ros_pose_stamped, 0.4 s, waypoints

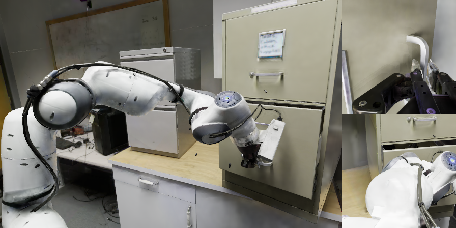R 575 -424 221, 60 -13 -79, -77 16 -62, 12. Camera -173 -556 591, 81 54 -23, 54 -84 -6
pose: {position: {x: 0.5751, y: -0.4236, z: 0.2209}, orientation: {x: -0.598, y: 0.733, z: -0.255, w: 0.203}}
gripper: {position: 0.0122}

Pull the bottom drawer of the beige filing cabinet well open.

pose: {position: {x: 0.4855, y: -0.4044, z: 0.2219}, orientation: {x: -0.602, y: 0.730, z: -0.251, w: 0.206}}
gripper: {position: 0.0000}
